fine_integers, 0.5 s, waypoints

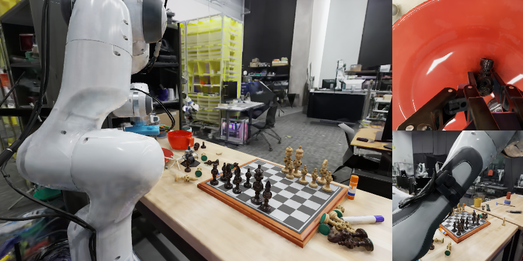R 334 462 21, 0 0 -100, -85 52 0, 26. Camera -99 -388 398, 64 72 -25, 75 -66 0
33355,46210,2099,-15324,27386,-7,2623

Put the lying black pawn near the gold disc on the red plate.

33354,46186,2134,-15326,27444,-38,3990
